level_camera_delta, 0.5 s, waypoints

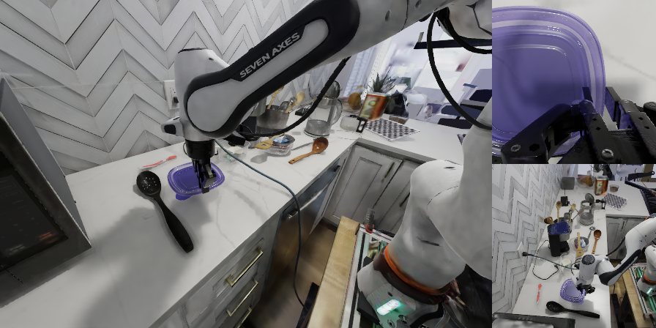R -107 340 405, -1 100 1, 54 1 -84, 21. Camera 408, 3 53 85, 100 -6 0

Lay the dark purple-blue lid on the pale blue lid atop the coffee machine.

R559355639499498499479
